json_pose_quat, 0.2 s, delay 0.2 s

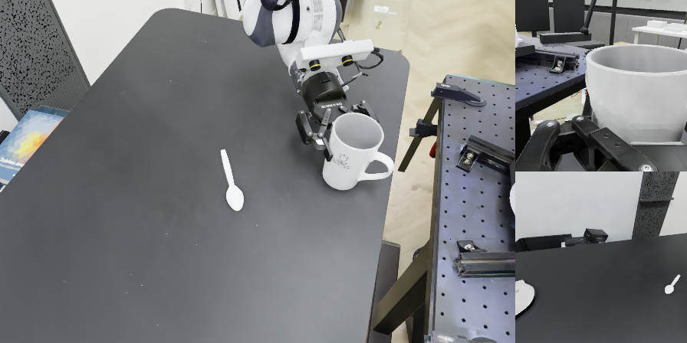R 331 -22 82, -53 84 -9, 84 54 6, 79. Camera 370 436 620, 16 -56 -81, -96 -28 0
{"arm": {"position": [0.331, -0.022, 0.082], "rotation": [0.581, -0.334, -0.658, -0.344], "gripper": 0.079}}

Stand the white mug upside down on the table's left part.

{"arm": {"position": [0.351, 0.024, 0.107], "rotation": [0.512, -0.202, -0.714, -0.433], "gripper": 0.038}}
